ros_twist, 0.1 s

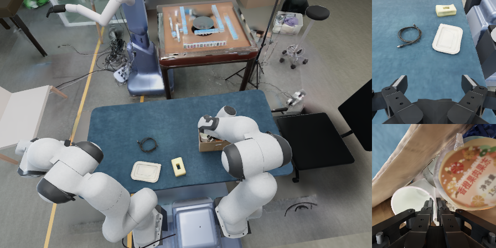R 439 -193 105, 4 24 -97, -71 -68 -19, 6. L 348 547 197, 1 -71 -71, -100 -2 0, 85. Camera -101 -3 1233, 50 -3 -86, -11 -99 -3

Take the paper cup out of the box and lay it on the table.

right_twist: {linear: {x: 0.000, y: 0.000, z: 0.000}, angular: {x: 0.00, y: 0.00, z: 0.00}}
right_gripper: {position: 0.006}
left_twist: {linear: {x: 0.000, y: 0.000, z: 0.000}, angular: {x: 0.00, y: 0.00, z: 0.00}}
left_gripper: {position: 0.085}
